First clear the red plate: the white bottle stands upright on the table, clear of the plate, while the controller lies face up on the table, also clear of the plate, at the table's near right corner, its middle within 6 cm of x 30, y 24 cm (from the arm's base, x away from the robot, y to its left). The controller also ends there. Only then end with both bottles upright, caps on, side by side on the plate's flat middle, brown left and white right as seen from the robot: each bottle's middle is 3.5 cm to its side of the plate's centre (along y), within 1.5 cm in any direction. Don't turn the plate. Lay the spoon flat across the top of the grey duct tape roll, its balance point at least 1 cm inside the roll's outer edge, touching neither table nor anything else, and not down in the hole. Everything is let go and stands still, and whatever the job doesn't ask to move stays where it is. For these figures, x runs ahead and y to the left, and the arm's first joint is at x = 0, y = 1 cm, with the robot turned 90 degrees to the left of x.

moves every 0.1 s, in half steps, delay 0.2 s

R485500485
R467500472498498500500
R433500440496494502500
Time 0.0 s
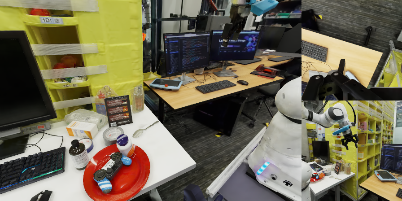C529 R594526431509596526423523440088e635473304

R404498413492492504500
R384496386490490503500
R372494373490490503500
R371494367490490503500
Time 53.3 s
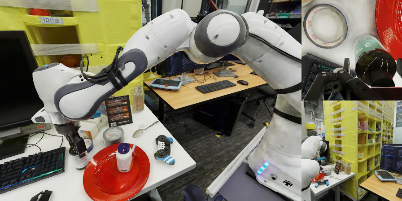C529 R426615346500600500575500434067e540514357

R502498500500500500460
R502498500500500500460
R502498500500500500460
hold
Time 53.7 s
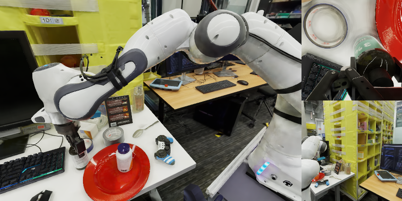C529 R426615346500600500575500434058e540513357

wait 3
R500476500
R498452502
R512408495
R527368485500502498490
R580400462500506498490
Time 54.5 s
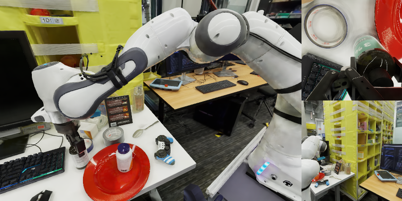C529 R426612346500600501576500435058e541510356

R631446445500508496490
R665502438500510494490
R677538441500510496490
R648540456500508498490
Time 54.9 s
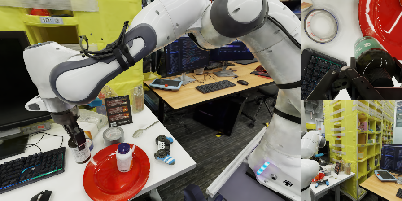C529 R437601339503600503574500433058e548499355

R616528468500506500490
R567504483498504504490
R528488491498504506490
R502480496496504508490
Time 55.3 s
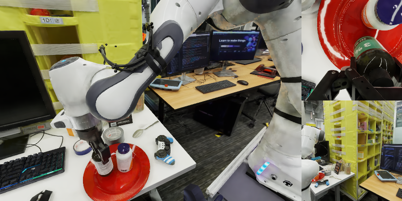C529 R458609334507600505572499431058e556488354

R490478495494502508490
R486482493494502508490
R484484493494502506490
R486486493496500504490
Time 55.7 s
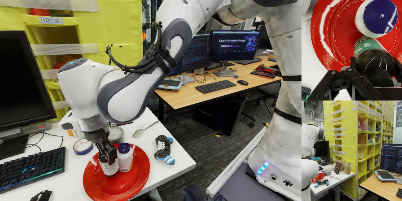C529 R460608334506600505571500430058e558486353

R490490493
R492494496
R494498498
R496500500
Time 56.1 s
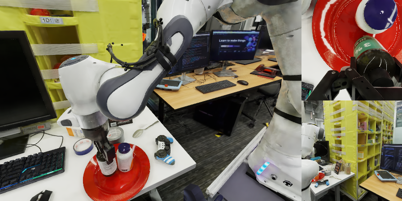C529 R458606333504600504570500429058e559485353

R496502502
R496502502
hold
hold
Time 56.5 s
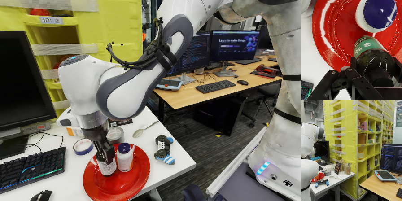C529 R458606333504600503571500429058e559485353

hold
hold
hold
hold
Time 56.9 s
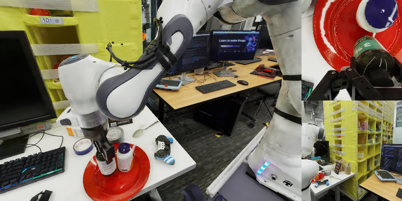C529 R458606333503600503571500430058e559485354

hold
R500516498
R502528498
R502536498
R500538500
R498534502
R496530506
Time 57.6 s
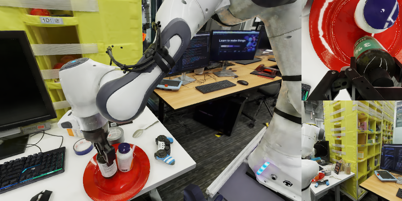C529 R459610332505600502571498430058e557487354

R496520506
R494512506506498504490
R494506506506498504490
R494504506506498504490
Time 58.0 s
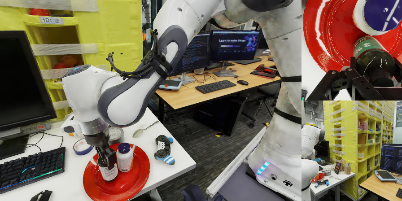C529 R459613332506600500571496429058e556488355

R496502506506498504490
R496504506506498504490
R498504504506500502490
hold
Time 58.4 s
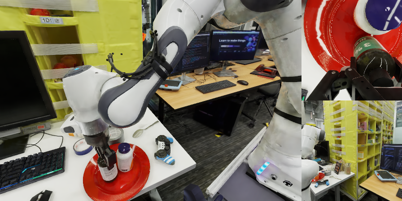C529 R458613333504600501571498430058e556488355

hold
hold
hold
hold
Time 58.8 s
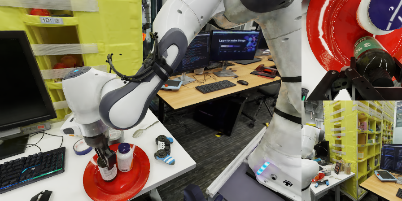C529 R458614333504600503572499430058e556488354

hold
hold
hold
hold
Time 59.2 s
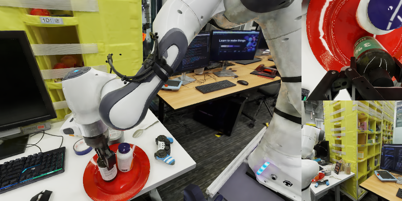C529 R458614333504600503571499429058e556488354

hold
R502498502500498500527
R502498502500498500527
R502498502500500500527
R502498500500500500520
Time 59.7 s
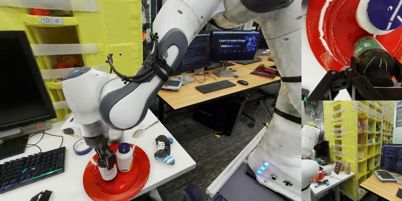C529 R458614333504600503571499429064e556488354

R504500500500500500511
R504502500
R504502500
R504502500
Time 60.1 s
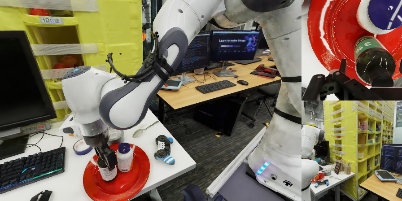C529 R458613333504600503571500429084e556488354

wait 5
R500478502
R500454502
R507410512
R517372521
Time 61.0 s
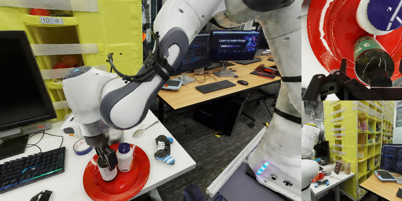C529 R458612333503600504571501429084e557486354

R545394566496498496494
R568430610496496498494
R589488645494496498491
R596532657492496498495
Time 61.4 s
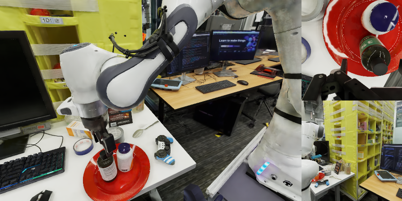C529 R459597341501600505570503428077e564481354

R592554655492496500490
R586562651492496500494
R581558646492494502490
R575554644492494504495
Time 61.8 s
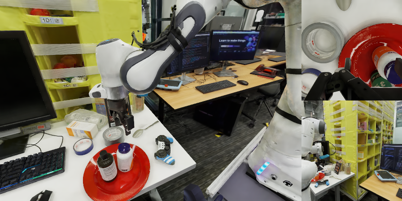C529 R473603368502600504569501428067e573476359

R567548638492494504492
R561544629492496504500
R543536596492496504495
R525532567492496504500
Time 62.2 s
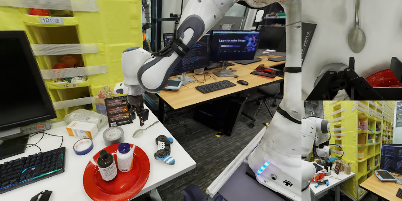C529 R486610392502600503570501428058e577476366

R504522530492494504500
R492516506494494502500
R484510493494494502500
R482506491494496502500
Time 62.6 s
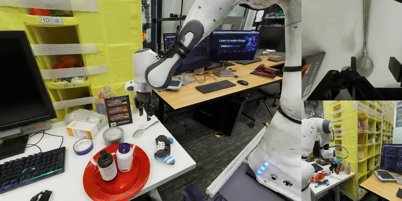C529 R491614402501600502570501428056e578477369

R482506491494496502500
R482506491494496502500
R482506491494496502500
R484506493
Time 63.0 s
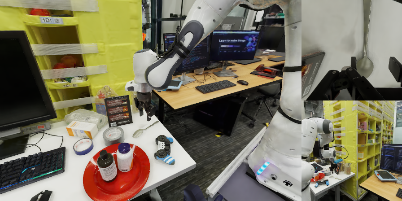C529 R491614401501600502570500429056e578477370

R486504497
R490502499
R496500500
hold
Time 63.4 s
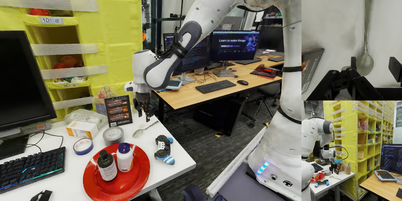C529 R489615401500600500571500430056e577478371

hold
R504498500
R504498500
R504498500
R504498500
R504498500
R504498500
R504498500
R506520502502500500490
R506544502502500500490
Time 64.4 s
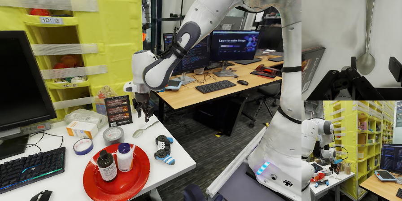C529 R489615401500600499571499430056e577479371

R508570504502500500482
R508590508502502500490
R504588508504502502492
R498576508
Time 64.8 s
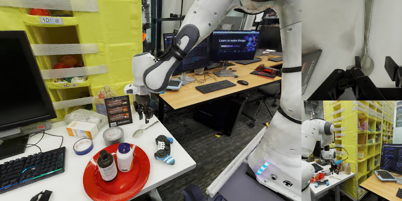C529 R490620400501600498572498430036e575481373

R494560508504502504500
R490546507504502504500
R488532509506502504500
R488520509506504502500
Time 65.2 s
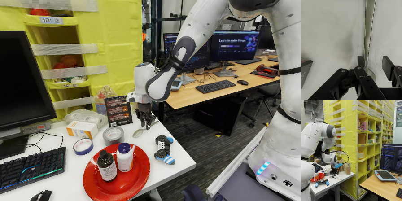C529 R491630400502600497572497430036e572485377

R490514509506504502500
R490510509506504502500
R491510510506502502500
R493510510506502502500
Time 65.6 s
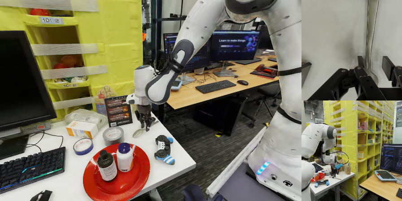C529 R491631400501600497571497430036e571486377

R494510506
R496508504
R498504502
hold
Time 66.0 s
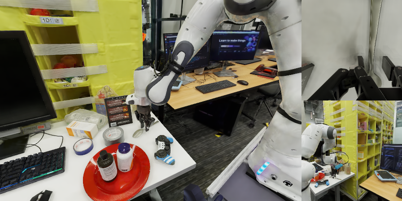C529 R490632401501600500571499430036e570487378

hold
hold
R500498500500500500464
R502498498500500500464
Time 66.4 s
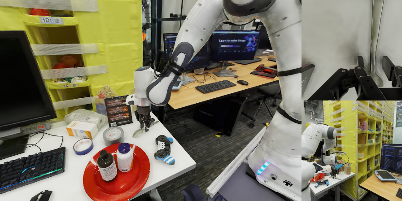C529 R490633401500600500571500429036e570487378

R502498498500500500467
R502498498500500500476
R502498498500500500485
R502498498500500500492
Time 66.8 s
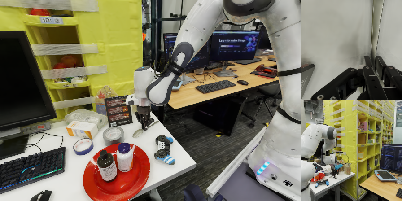C529 R490633401500600500571500429009e570487378

R502498498500500500492
R502498498500500500492
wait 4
R502480498
R502462498
R492422494
R487388487
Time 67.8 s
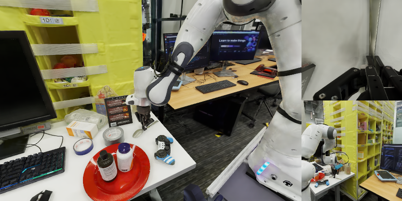C529 R489632402500600500571500429009e571486377

R454386468
R420396454498500494492
R387436438498500494492
R361476429498500492492
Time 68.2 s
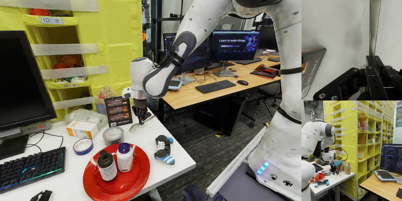C529 R483618399499600502571502430009e571483372

R357504429496502492492
R361524441496502492492
R390532466498502494492
R415532486498502494492
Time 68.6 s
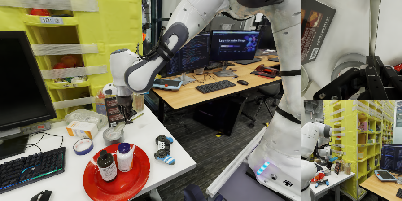C529 R465612386501600503571502430009e565485369

R448524503498502494492
R469516512498502494492
R483510515
R491506514
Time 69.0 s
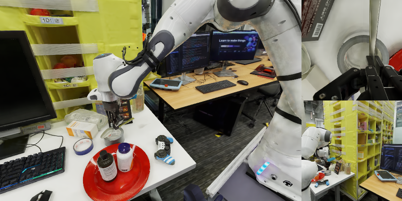C529 R455615383501600503571501430009e558492369

R495506510
R498506506
R498506504
R496506504
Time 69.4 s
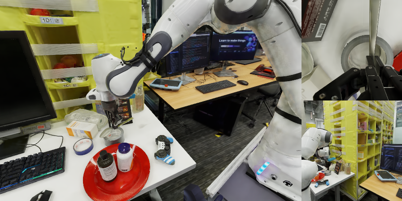C529 R454615384502600503571500429009e557494369

R498504502
hold
hold
hold
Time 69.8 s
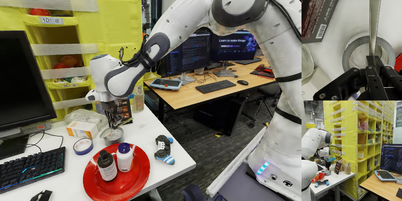C529 R454616385504600502570499429009e556495370

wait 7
R500512498
R500524498
R500534498
R500540498
R496534498
R492524500
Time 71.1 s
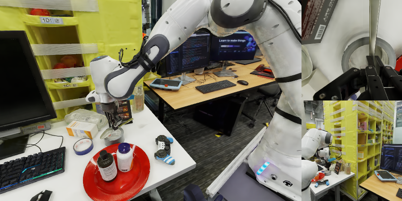C529 R455618385505600503571498429009e555496370

R490514499
R488508501
R488508501
R490508499
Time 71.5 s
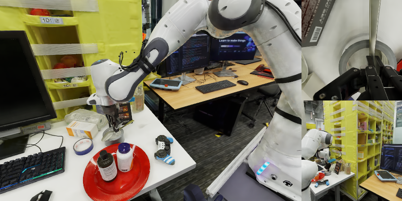C529 R455620385505600502571498430009e555497370

R494508500
R496506500
hold
hold
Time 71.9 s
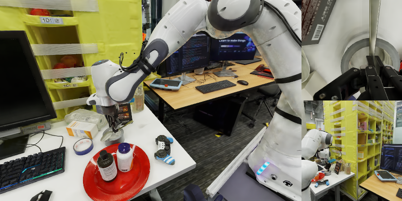C529 R454621385503600502571499430009e555497370

hold
R500500500502502500514
R500500500502502500514
R500500500500502500513
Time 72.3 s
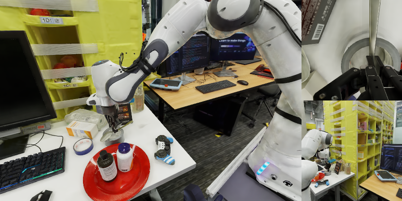C529 R454621385503600502571499430009e554497370

R500500500500502500505
hold
hold
hold
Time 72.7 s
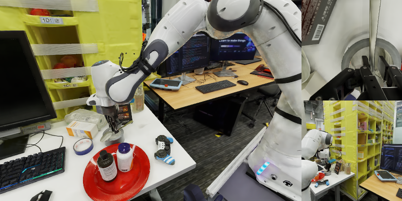C529 R454621385503600503571500429022e554497370

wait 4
R500476498
R500454496
R503406482500500500509
R510364468498502500509
R517330441496508500534
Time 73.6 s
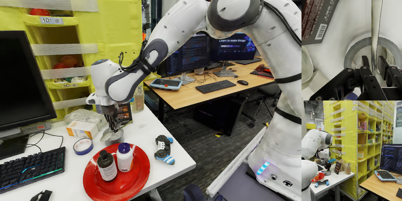C529 R452618385502600504570501429024e556495369

R524314419494512500527
R533322410494514500540
R541338406494514498538
R544378422494512496538
